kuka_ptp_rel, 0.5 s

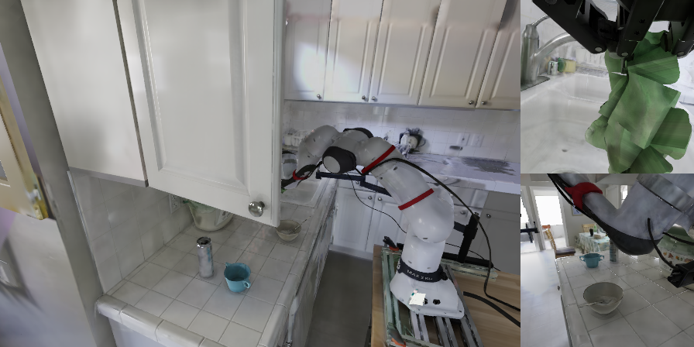R joints -13 50 -25 -80 -57 138 97, 629 -542 363, -5 -85 -52, -99 -4 16, 27. Camera 258 868 956, 32 -87 -37, -94 -35 0

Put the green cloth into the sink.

PTP_REL {A1 -7.00, A2 12.20, A3 1.42, A4 18.05, A5 4.96, A6 -0.48, A7 -4.09}
GRIP(0.0)
